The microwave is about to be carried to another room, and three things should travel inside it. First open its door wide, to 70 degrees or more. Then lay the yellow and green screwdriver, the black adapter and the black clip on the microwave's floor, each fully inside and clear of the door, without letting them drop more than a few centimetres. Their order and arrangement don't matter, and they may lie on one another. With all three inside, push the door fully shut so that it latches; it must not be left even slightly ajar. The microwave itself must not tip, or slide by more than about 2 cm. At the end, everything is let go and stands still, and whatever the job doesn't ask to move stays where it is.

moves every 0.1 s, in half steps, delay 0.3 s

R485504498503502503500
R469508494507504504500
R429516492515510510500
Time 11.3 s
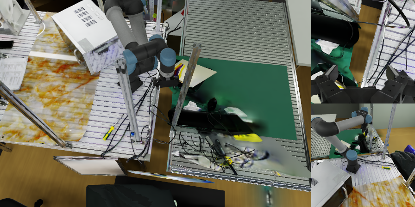C563 R519790418500600500401500488085

R400522492522512512500
R363528496531518514500
R346530502537520514500
R334528511541524511500
R337524519540524507500
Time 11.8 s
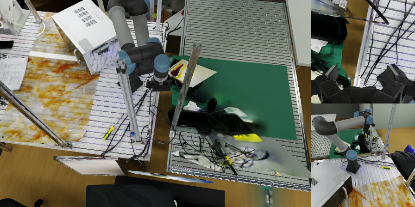C563 R506792417494599511400495494085

R338518529537526499500
R340516537537528497500
R342512544533528492500
R344510550530528489500
R349504559523530485500
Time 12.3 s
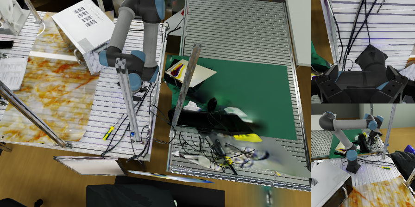C563 R469797420494591540401489510085

R351504567518530484500
R355502574510532485500
R359502579506530486500
R363500586499532490500
R366500591496532493500
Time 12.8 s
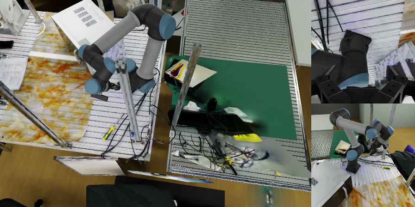C563 R433798432513582556405494531085

R371498601489532497500
R375498606487532500500
R381498612483530505500
R386498615483530507500
R392498622481526514500
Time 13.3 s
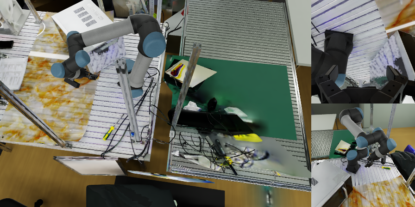C563 R402798452532582547416501554085

R396498627482526516500
R405498630481522520500
R409498631482520522500
R429498613485514521500
R443498596489512518500
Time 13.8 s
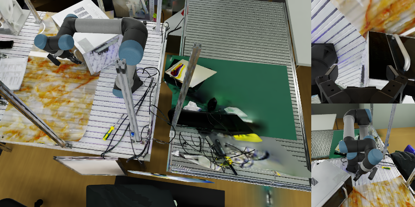C563 R376797479532591528430503571085

R465500565491508513500
R475500549495506510500
R490502522
R497502509
hold
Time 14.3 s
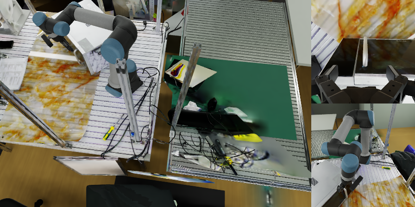C563 R362796502520597516437500578085

hold
R504516501499500498489
R506528500499500498489
R509550503500498500466
R512564505500498500476
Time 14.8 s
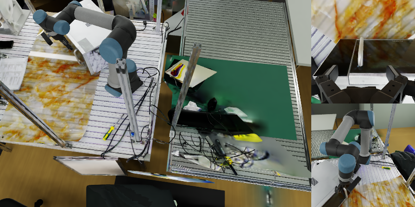C563 R361796504519597515438500578085

R514570506500498500460
R514564504499500498473
R512554505499500498477
R511546503499500498487
R509532502
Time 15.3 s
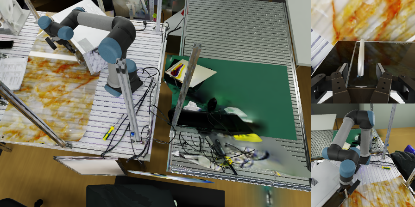C563 R363808504519597516437500577046

R507526502
R505514503
R505510503
R504504501
R504504501
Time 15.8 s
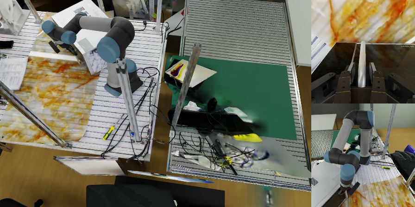C563 R364816505519597515437500577028

hold
hold
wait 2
R500500500500500500489
R500500500500500500489
R500500500500500500488
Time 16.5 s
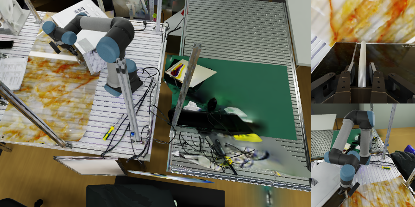C563 R365817505519597515437500577028

hold
hold
R499500498
R499500498500500500494
R499500498500500500494
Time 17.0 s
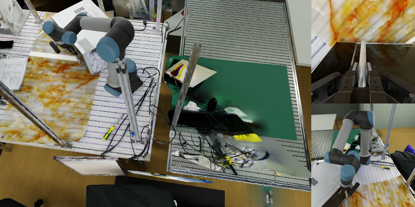C563 R365817505519597515437500577016

R497500497500502500494
R494500495
R489500491498504501500
R484498488498506501500
R476498482499508502490
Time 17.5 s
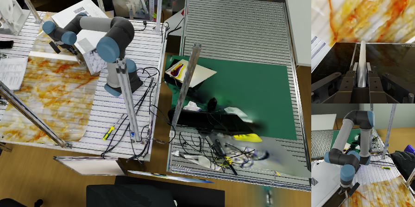C563 R365817505519597516437500578013

R468498478501510502490
R462498476501512502490
R457500475498514501490
R448500472498518501490
R439498470498522501490
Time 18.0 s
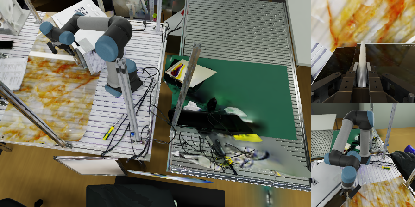C563 R361817502520597514442500582013

R423498464500528500490
R410498464500532500490
R394498467500536500490
R389498470498538501490
R384498476499538502490
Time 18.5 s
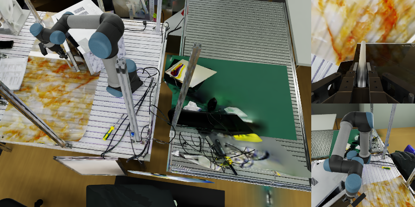C563 R347817496522597510457500590013

R384498482501538502490
R383498491501538502490
R382498497498540501490
R383498505498540501490
R384500511500540500490
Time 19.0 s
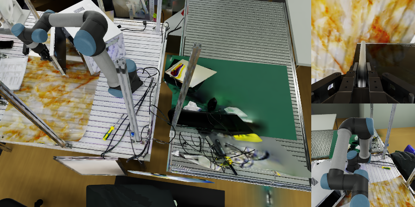C563 R322816491524597503486500599013

R385500519500538500490
R386498525501538502490
R389498533499538502490
R390498539499540502490
R396498543498538501490
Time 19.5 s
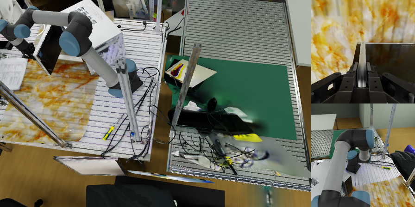C563 R296816494523597495518500598013

R401498548498538501490
R419498545498532501490
R432500539499526502490
R452500529501518502490
R461500522501516502490
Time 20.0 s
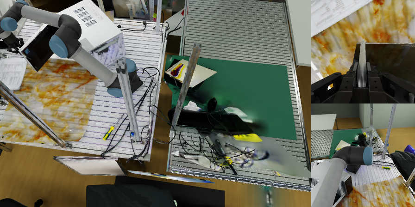C563 R273816505521597489546501589013

R472498517498512501490
R475498514498510501490
R481498508498506501490
R483498507501506502490
R490498501
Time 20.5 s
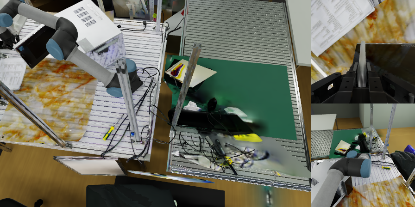C563 R264816511519597486558501581013

R493498498
R496498495
R494498495
R494498495
R496498495
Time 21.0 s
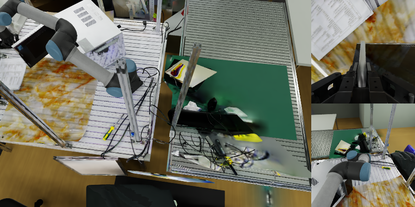C563 R262816513518597486560500580013

R496498495
R496498495
R496498495
R496498495
R496498495
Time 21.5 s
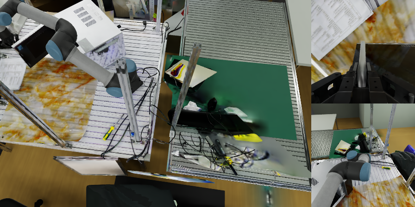C563 R262816513518597486561500580013

R496498495
R496498495
R496498495498500501525
R496498495498500501525
R496498495498500501525
R497500497501500502516
hold
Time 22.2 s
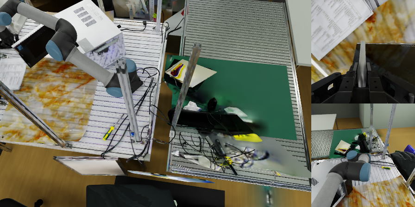C563 R262816513518597485561501580018

hold
hold
hold
hold
hold
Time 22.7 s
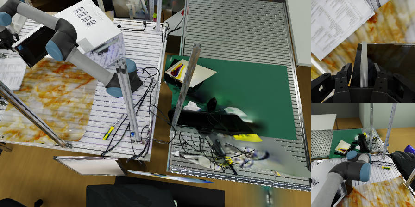C563 R261816513517597485561501579038

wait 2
R499490502503500503500
R497480503506500507500
R493462506513500515500
R492450507516500520500
R492430507522500525500
R493418504522500527500
R502406499523500529500
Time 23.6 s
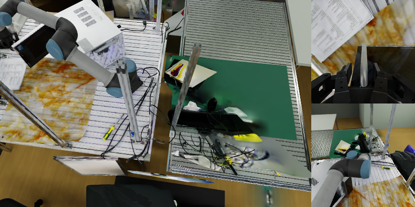C563 R260812513512599490561501580038

R510402493521500529500
R538410458516496520500
R557422425512492511500
R578462389508486498505
R584492375505482490505
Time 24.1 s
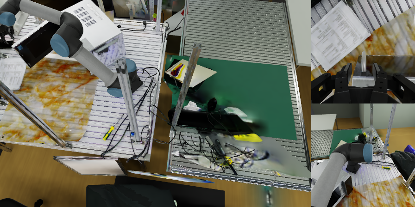C563 R261794513491599507560500580038

R591524371506478484506
R592530375506476484500
R596542380506474484500
R596544380506472484500
R599548383506472484500
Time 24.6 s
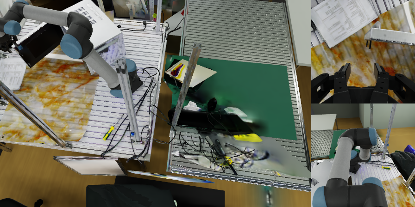C563 R279790487494599512549493587044

R600548387506470486500
R603550390505470488505
R603552390505468488505
R604552394503468491506
R607552396503468491500
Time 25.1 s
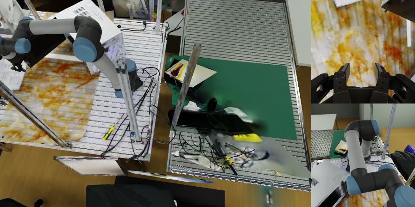C563 R301801460503599516527484595045

R610552399502466493500
R610552399502466493500
R613552402501464496500
R613552404499466498500
R618552405498464499500
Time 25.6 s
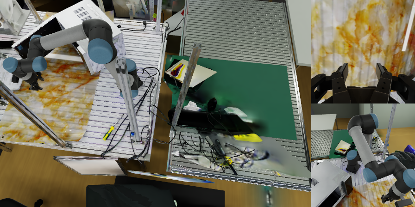C563 R326813436506598520501480598051

R618550407498464499500
R622548410496462499500
R624548411492462502500
R627548415490462503500
R630546416488460503500
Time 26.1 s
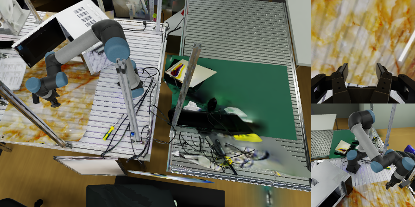C563 R352826414503598520473481594051

R631544420487460504500
R633542421485458505500
R637540426483458505500
R640536430482458503500
R641532435480458504500
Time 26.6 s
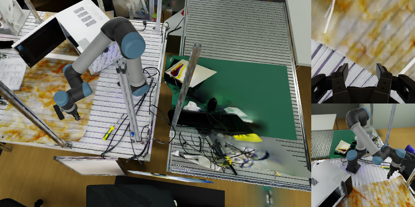C563 R382836395495599512445487583051

R641528440478458502500
R622520454480464502500
R602514464484470501500
R568508478488480501500
R550506485492486500500
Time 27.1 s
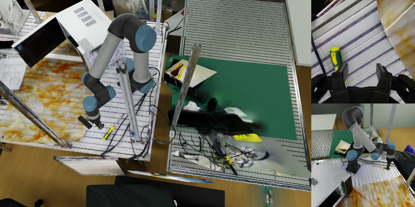C563 R413844380491599494421496561051

R523502493496494501500
R510502497
R500500500
hold
hold
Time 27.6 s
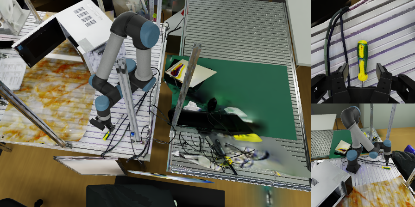C563 R426846375491599485414500551051

R499518498499498498500
R499536496
R496560495500494500500
R496572493
R497568497
R499556498
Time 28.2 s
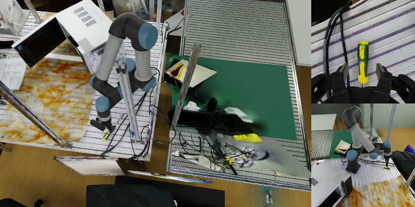C563 R426850375492598485413500550051

R501538502
R501530502
R501516502
R501508502
hold
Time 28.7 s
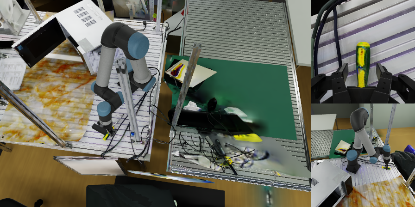C563 R426862374491598484412500548051

hold
R500502500499500498460
R500502500499500498460
R500500500500500500460
R499500502500500500465
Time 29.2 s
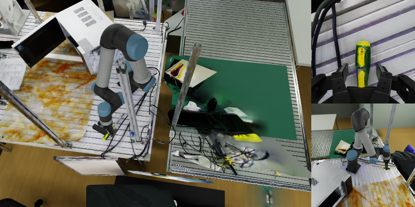C563 R426863374491598485412500548050

R501498502502500499474
R498500501500500500474
R500498500500500500474
hold
hold
